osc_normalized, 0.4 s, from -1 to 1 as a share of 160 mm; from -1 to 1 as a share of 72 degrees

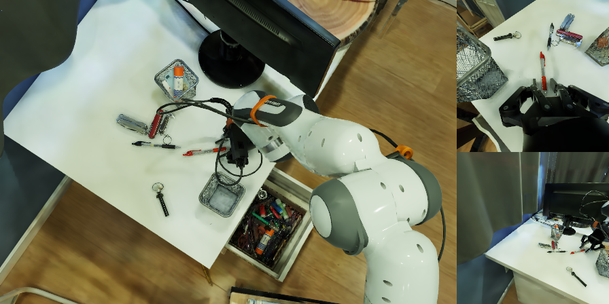R 472 384 19, -21 62 -76, 96 29 -3, 41. Camera 136 305 1376, 24 4 -97, 15 -99 -1

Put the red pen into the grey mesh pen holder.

[0.000, 0.000, 0.000, 0.000, 0.005, 0.000, 0.07]
